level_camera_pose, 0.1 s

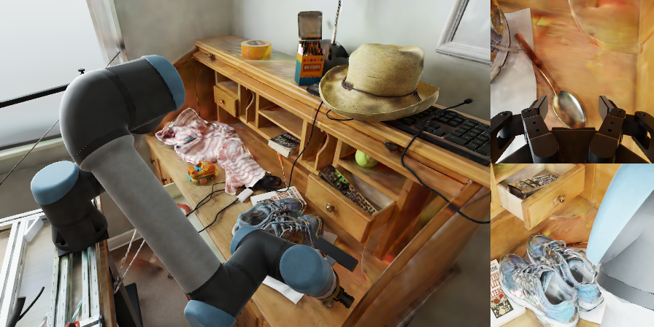R 214 662 385, 41 84 36, 70 -3 -71, 62. Camera 856, 0 58 81, 100 0 0
R554666346541584536570497429062

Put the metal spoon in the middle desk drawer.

R555663346525589538583500445062
